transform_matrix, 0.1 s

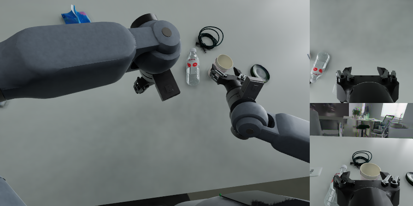R 545 -239 125, 88 -20 -43, -18 -98 8, 86. L 449 57 122, 21 -20 -96, -33 91 -26, 75. Camera 152 205 696, 37 -24 -90, -9 -97 22
right matrix: 0.435 -0.184 0.881 0.545 -0.007 -0.980 -0.201 -0.239 0.900 0.081 -0.428 0.125; gripper: 0.086
left matrix: -0.920 -0.329 0.214 0.449 -0.370 0.908 -0.195 0.057 -0.130 -0.259 -0.957 0.122; gripper: 0.075

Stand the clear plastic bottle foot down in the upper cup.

right matrix: 0.571 -0.189 0.799 0.554 -0.044 -0.979 -0.199 -0.226 0.820 0.078 -0.567 0.140; gripper: 0.080
left matrix: -0.919 -0.331 0.214 0.449 -0.372 0.907 -0.195 0.057 -0.129 -0.259 -0.957 0.122; gripper: 0.076
